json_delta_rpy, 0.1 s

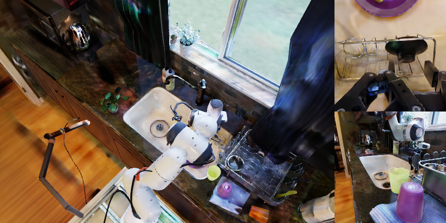R 661 38 -35, 6 -1 -100, 7 100 0, 47. Camera -128 -277 1429, 40 36 -84, 67 -74 0

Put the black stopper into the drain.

{"arm": {"position": {"x": 1.0, "y": 0.3, "z": -9.4}, "rotation": {"roll": 0.0, "pitch": -0.1, "yaw": -0.4}, "grip": 0.55}}
